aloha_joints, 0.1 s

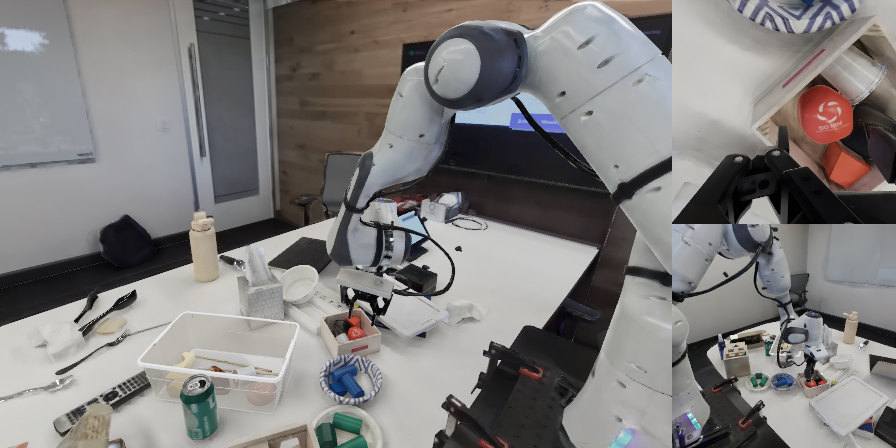R joints 7 43 -11 -123 41 166 26, 538 -83 98, 7 4 -100, 92 38 8, 60. Camera 79 545 657, 63 -70 -35, -74 -68 3
[0.122, 0.753, -0.200, -2.142, 0.718, 2.905, 0.447, 0.68]

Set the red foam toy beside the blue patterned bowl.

[0.091, 0.783, -0.181, -2.099, 0.743, 2.910, 0.410, 0.68]
